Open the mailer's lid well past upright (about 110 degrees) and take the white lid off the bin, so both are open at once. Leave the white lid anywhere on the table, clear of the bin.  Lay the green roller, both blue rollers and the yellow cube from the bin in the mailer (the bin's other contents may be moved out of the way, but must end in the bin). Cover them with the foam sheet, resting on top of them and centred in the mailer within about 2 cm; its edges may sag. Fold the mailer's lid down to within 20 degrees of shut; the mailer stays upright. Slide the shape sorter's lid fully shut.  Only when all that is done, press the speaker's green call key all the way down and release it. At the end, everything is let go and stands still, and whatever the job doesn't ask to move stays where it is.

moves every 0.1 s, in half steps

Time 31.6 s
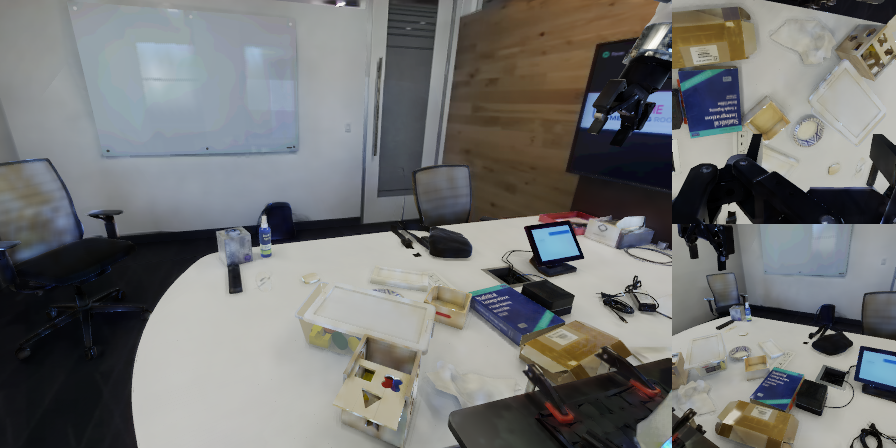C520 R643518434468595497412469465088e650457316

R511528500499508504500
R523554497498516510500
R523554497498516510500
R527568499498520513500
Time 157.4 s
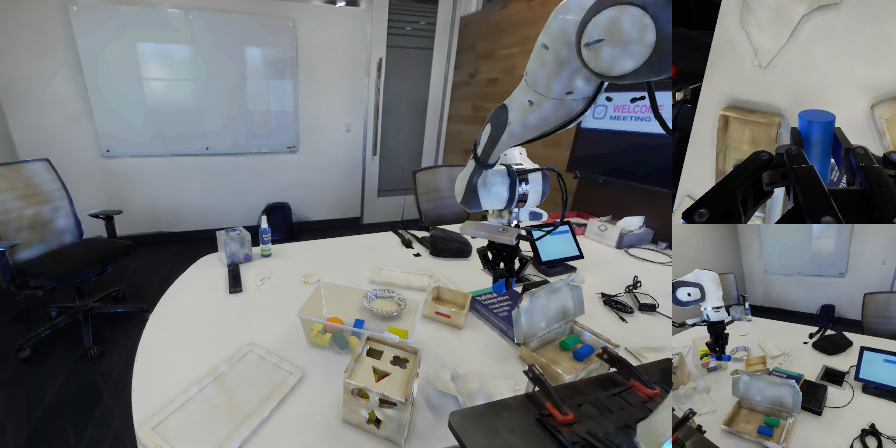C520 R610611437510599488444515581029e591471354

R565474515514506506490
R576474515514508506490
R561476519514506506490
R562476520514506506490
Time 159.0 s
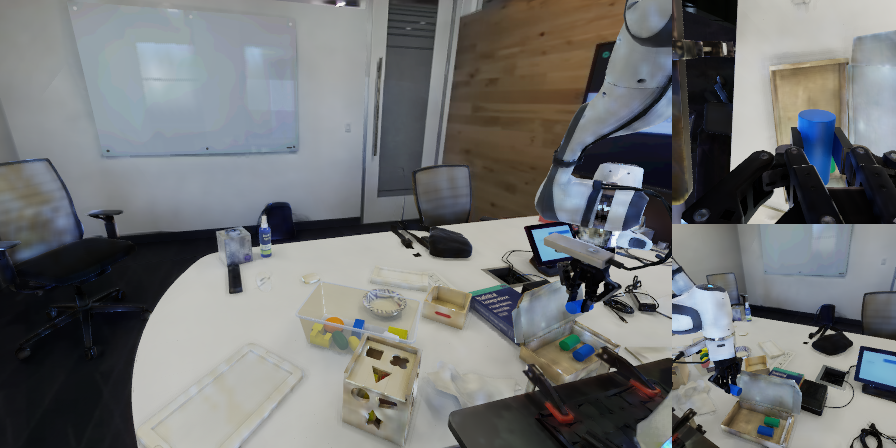C520 R652617425497600497465502594029e615464365

R536544560525504509490
R532562561525502509490
R538550558520500503490
R540560558517498500490
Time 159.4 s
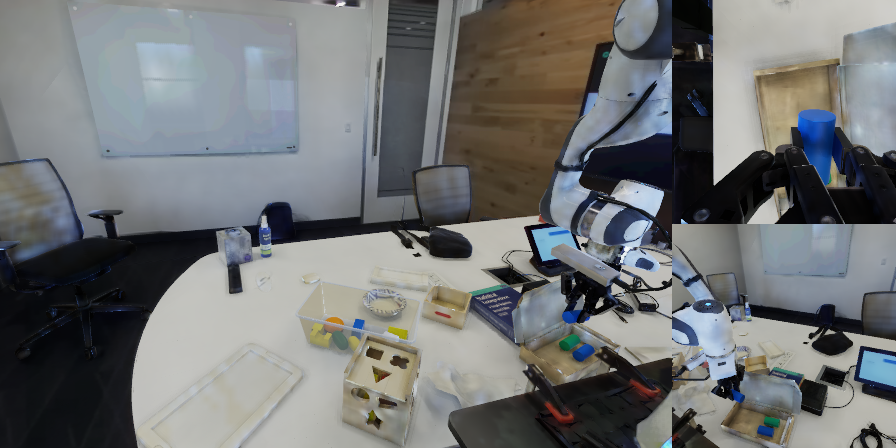C520 R653626427489599506469491595029e619467374

R535572561517498500490
R528588560518498502490
R528578554514498500490
R526586550511496500490
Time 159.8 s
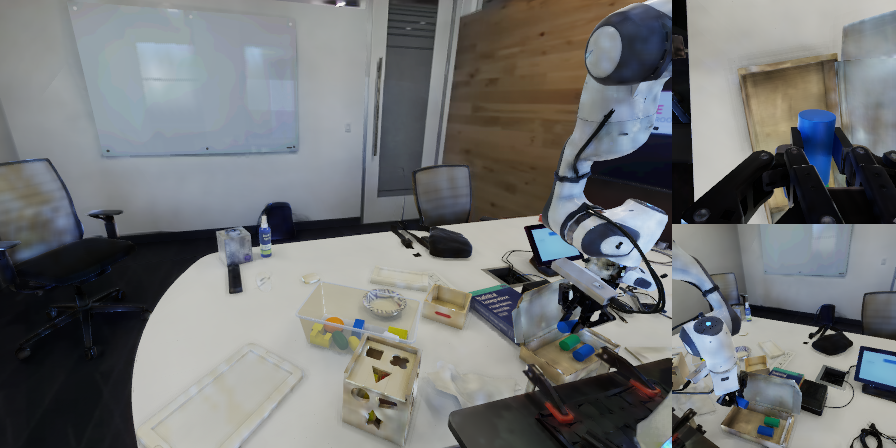C520 R653636429486598513470484594029e618475385

R524592550510496502490
R522584548510496502490
R524588544507498499490
R525584540506498497490
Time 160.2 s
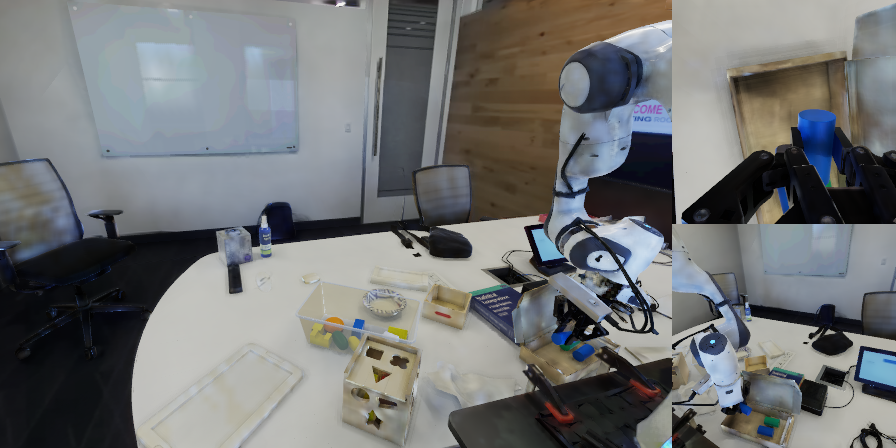C520 R653647430484597515470480593029e616484393

R522574537504498496490e504574558
R521568536504496496490e508566551
R521558536504496496490
R522550534
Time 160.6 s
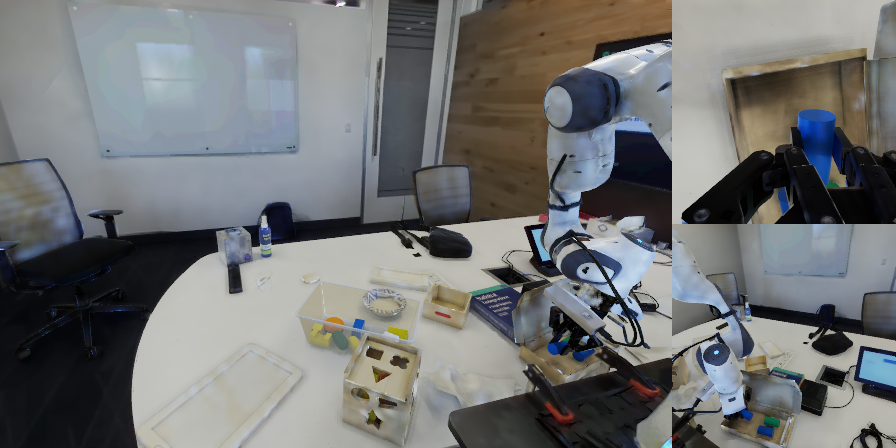C520 R653655431484598515470481593029e615491399

R522544531
R521534530
R520530528
R520528528
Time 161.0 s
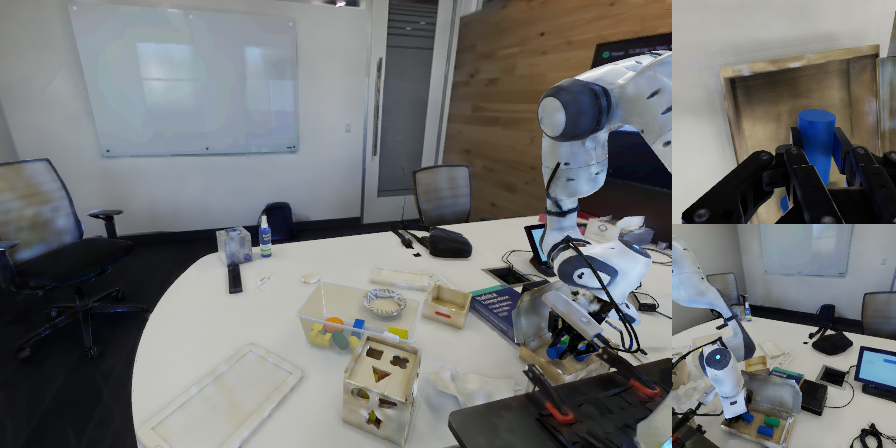C520 R653658431485598515469481593029e614495401

R520530528
R518532527
R518532527
R518526527
